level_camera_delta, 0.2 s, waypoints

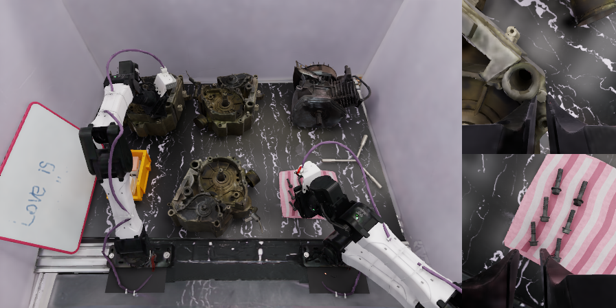R 220 862 334, -34 71 61, 88 1 48, 24. L -252 825 674, 56 75 36, 56 -1 -83, 9. Camera 949, 0 86 51, 100 0 0

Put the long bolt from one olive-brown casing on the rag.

R496495504503498501500 L500499501501495500491
